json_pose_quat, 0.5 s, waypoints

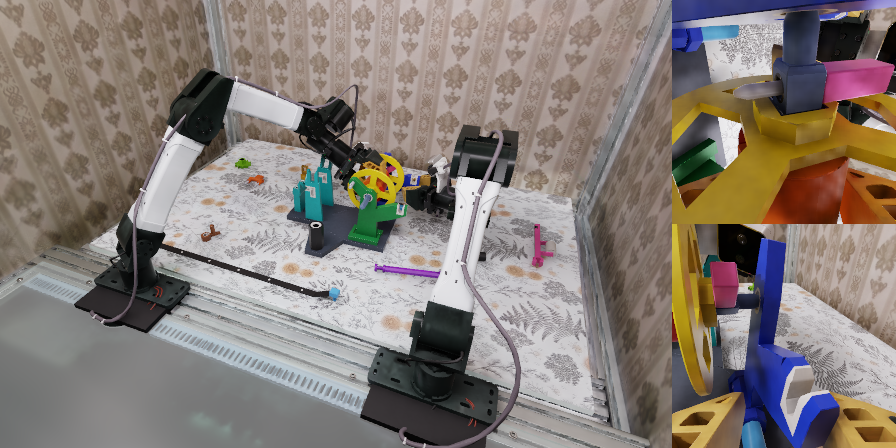R 481 -144 93, 32 94 -7, 95 -31 8, 39. L 405 -72 131, -4 -87 -49, 8 -50 86, 51. Camera -405 -304 598, 76 31 -58, 38 -92 0
{"right": {"position": [0.481, -0.144, 0.093], "rotation": [0.373, -0.576, -0.451, -0.570], "gripper": 0.039}, "left": {"position": [0.405, -0.072, 0.131], "rotation": [0.501, 0.864, 0.025, -0.038], "gripper": 0.051}}

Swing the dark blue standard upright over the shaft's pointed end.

{"right": {"position": [0.478, -0.145, 0.103], "rotation": [0.339, -0.536, -0.476, -0.608], "gripper": 0.038}, "left": {"position": [0.405, -0.071, 0.132], "rotation": [0.500, 0.865, 0.026, -0.038], "gripper": 0.041}}
